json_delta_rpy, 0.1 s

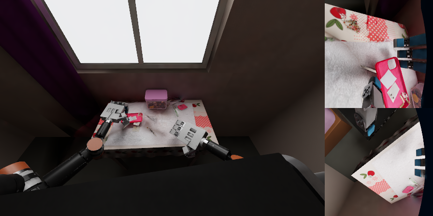R 370 -195 75, 2 -46 -89, -99 -11 4, 141, tips -103 -34 149, -165 -202 126, -133 -217 126, -104 -235 124. L 625 198 56, 7 10 -99, 96 27 10, 63, tips -101 51 143, -115 141 143, -85 151 141, -46 147 130. Base. Head -8 49. Camera 128 -9 707, 65 -9 -75, -14 -99 0

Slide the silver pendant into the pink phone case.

{"right": {"grip": 1.00}, "left": {"position": {"x": 5.4, "y": 1.3, "z": -0.7}, "grip": 0.42}}
